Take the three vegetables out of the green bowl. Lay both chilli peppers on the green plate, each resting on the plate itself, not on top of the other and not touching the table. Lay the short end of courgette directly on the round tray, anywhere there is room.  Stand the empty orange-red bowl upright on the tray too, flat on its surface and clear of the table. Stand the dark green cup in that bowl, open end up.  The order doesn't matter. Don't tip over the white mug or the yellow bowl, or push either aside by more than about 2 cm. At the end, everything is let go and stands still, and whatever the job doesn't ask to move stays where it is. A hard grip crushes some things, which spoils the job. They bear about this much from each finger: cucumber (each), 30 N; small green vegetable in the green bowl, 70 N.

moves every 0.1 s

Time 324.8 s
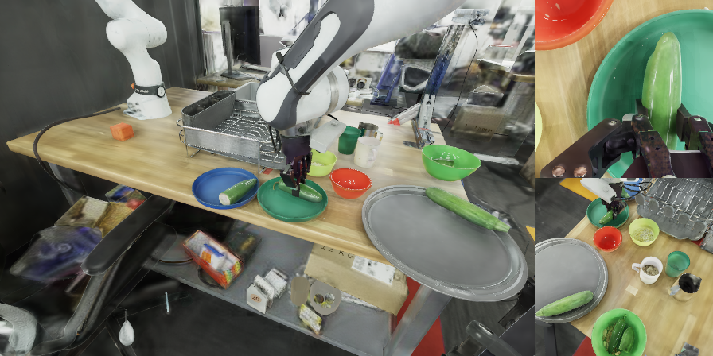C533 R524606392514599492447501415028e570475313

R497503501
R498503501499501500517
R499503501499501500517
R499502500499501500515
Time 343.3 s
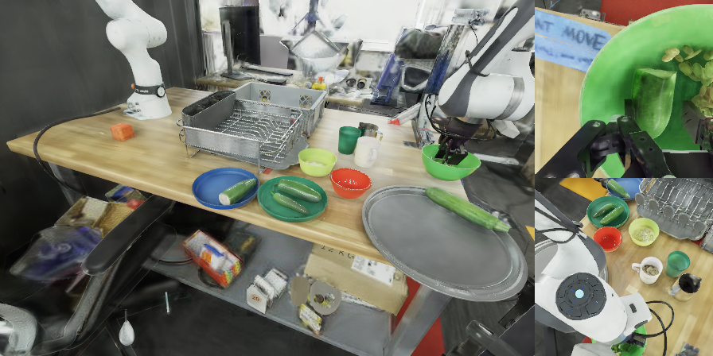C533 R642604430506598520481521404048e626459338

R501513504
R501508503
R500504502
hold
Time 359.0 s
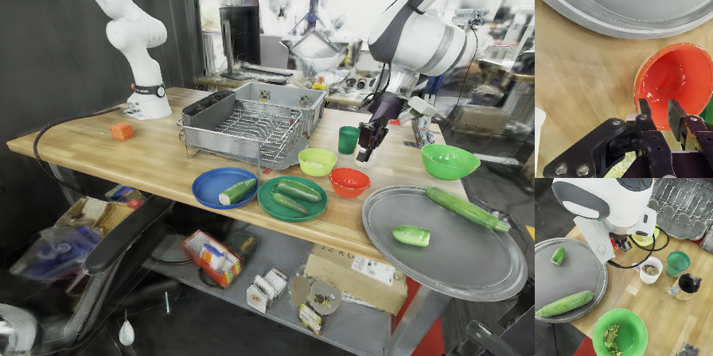C533 R567588405476595480433469433027e608452327

R500539503498500497518
R497538503499500498509
R494535503
R492531502
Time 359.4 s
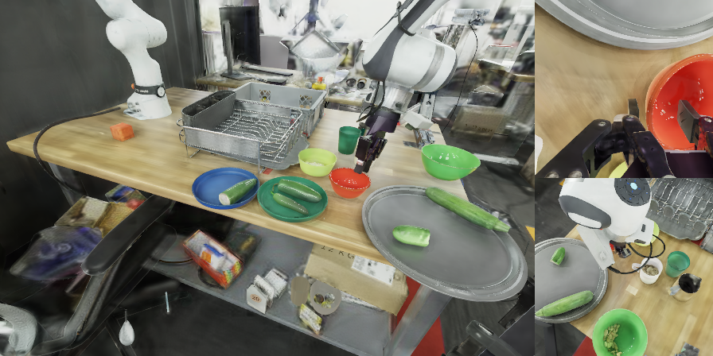C533 R568597404478595479432470433041e606456330

R492523503
R494516504
R495510505
R496507505
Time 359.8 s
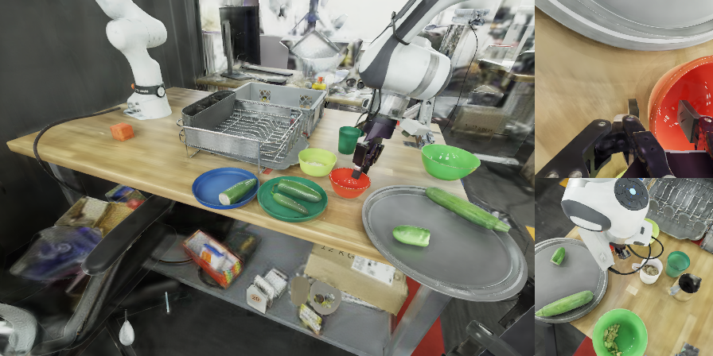C533 R567600404478595479432470433041e605458331

R496507505500500500460
R497507504499500500460
R498507502499500500463
R499505501499500500473
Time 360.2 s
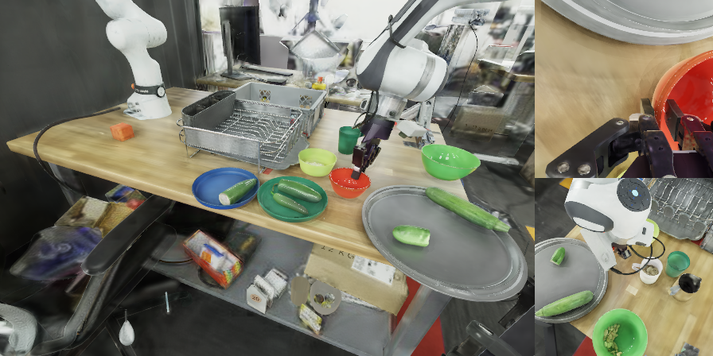C533 R566602405478595479432470433013e604460332

R500502500499500500483
R500499499499500500493
R500498498499500500495
R501498498499500500495
R501498498499500500495
R501499498
R501499498
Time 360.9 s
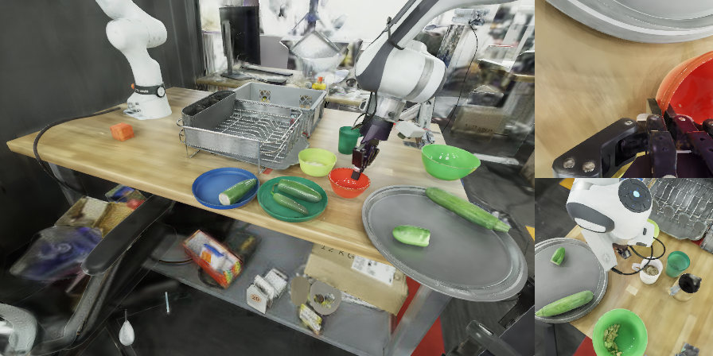C533 R566602405478595479432470433006e604460332

R501499498
R501499498
R501498499
hold
R501489500
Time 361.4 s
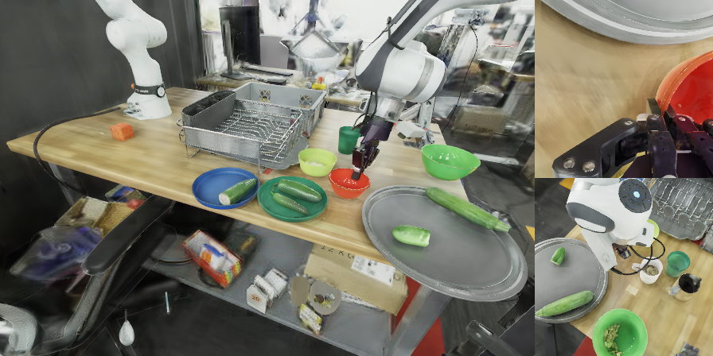C533 R566602405478595479432469433006e604460332

R501480500
R501464500
R502450499
R503444498
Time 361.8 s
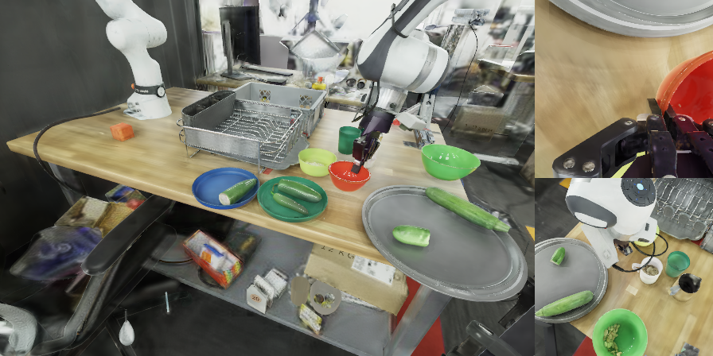C533 R565595406476595478433468433006e605457331

R505444496
R506460493
R507477491501501497495
R507491489500501496495
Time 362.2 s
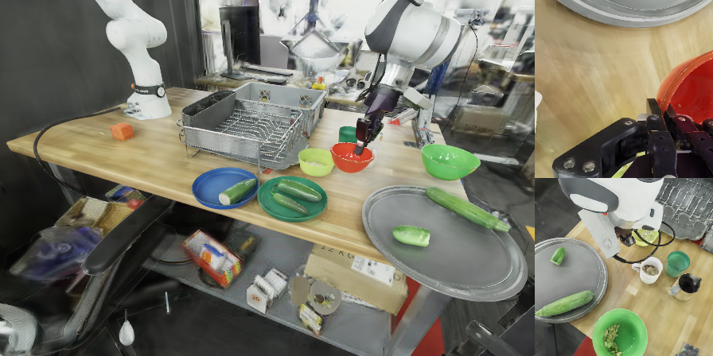C533 R564583407475594479433467433006e608451327

R507498490500501496495
R507500491500500496495
R506498493501500496495
R505497495
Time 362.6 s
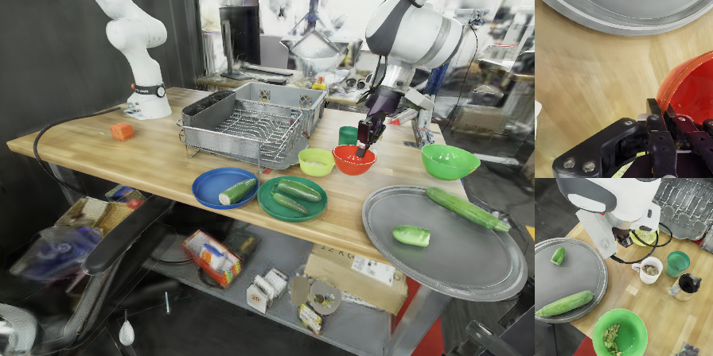C533 R565584405477595478433468433006e607451326

R502496497
R501496499
R501498501
R501500502
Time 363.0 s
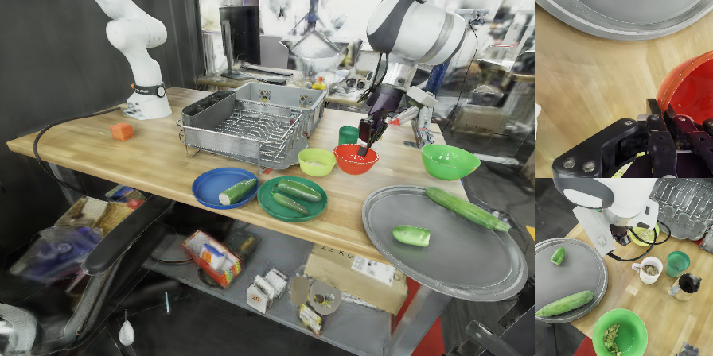C533 R566582404478595478432469433006e607449325

R501502503
R500503502
R499502502
R499502502
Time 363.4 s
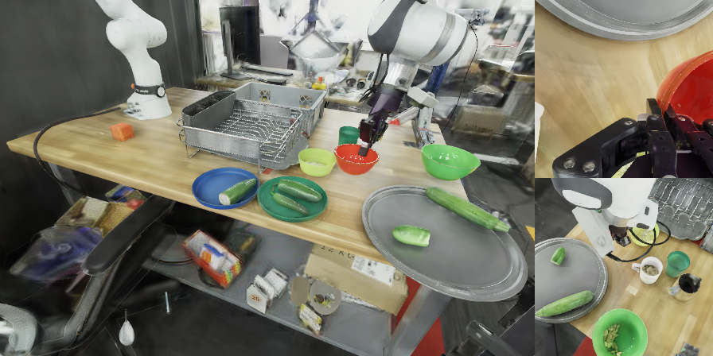C533 R566583404478595479432470433006e608449324

R498502502
R498502501
R498502501
R499502501
R511502495500496501495
R523503488500492501495
R544504477500486501495
R560502468500482501495
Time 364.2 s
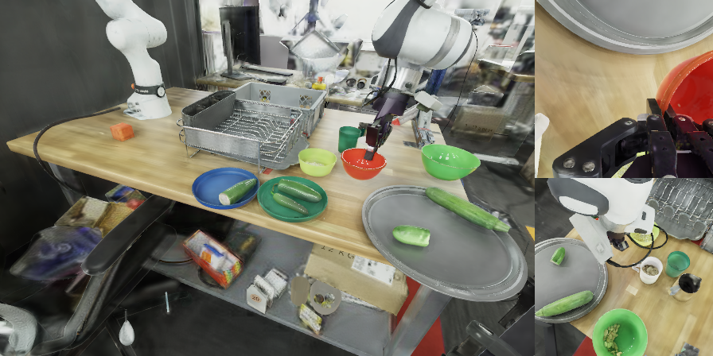C533 R572585401481595477437470428006e609448324

R571503461500479501495
R574504458500477501495
R559514463500475502495
R544524469500474502495
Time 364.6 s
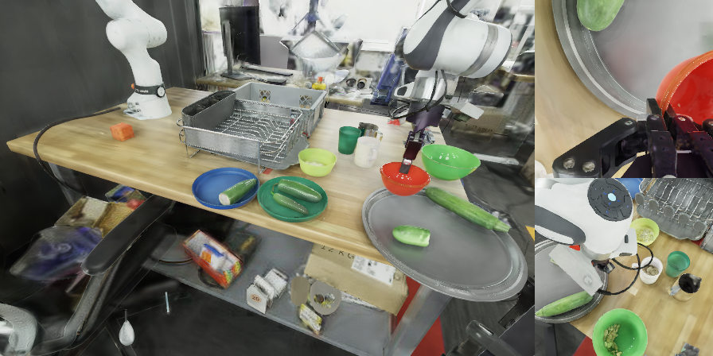C533 R593589392486595473454469417006e615445323

R524529480501481502495
R510531489501488502495
R502528497501493501495
R499525500500496501495
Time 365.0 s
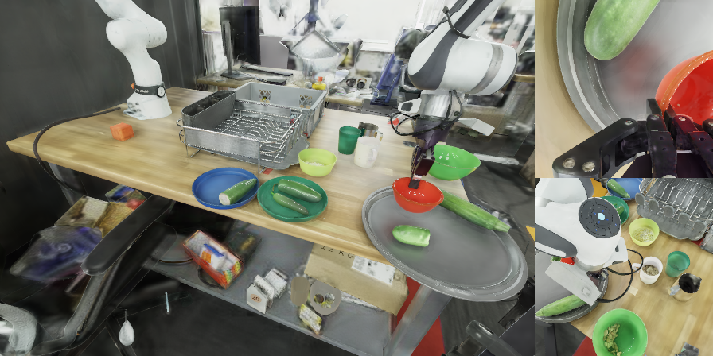C533 R597597387490595472464470411006e615447325

R499517502
R499509504
R499504506
R499501507
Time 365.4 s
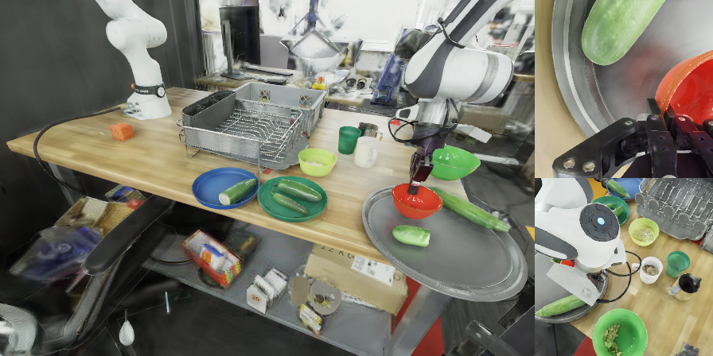C533 R597600386491595471465470411006e614448326

R499501507
R499501506
R499502505500499502525
R499502503500500502525
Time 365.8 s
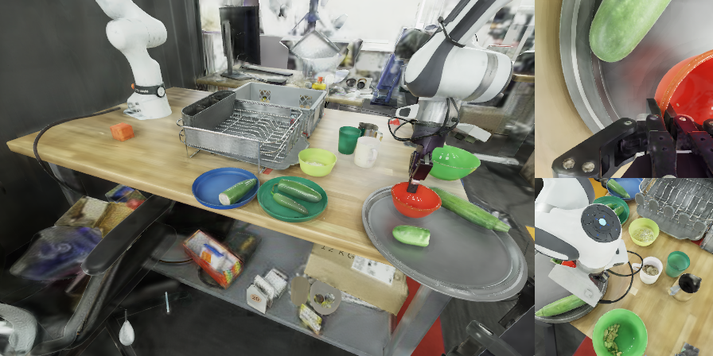C533 R597600388490596472466470411012e614449327

R498502501499500502523
R498502500499500501513
R498501499
R498500498
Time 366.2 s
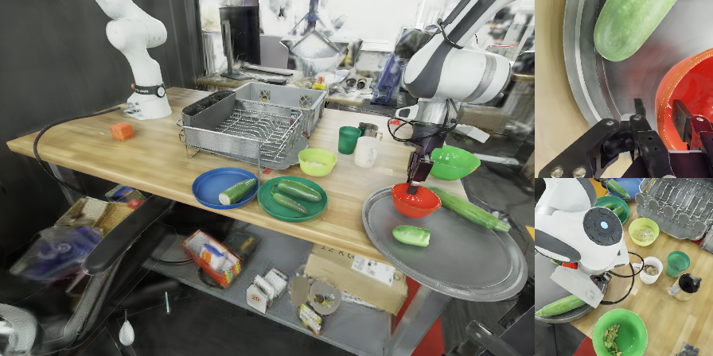C533 R597601388489595472467470411031e615449328

R498499498
R499498498
R500498498
R500498498
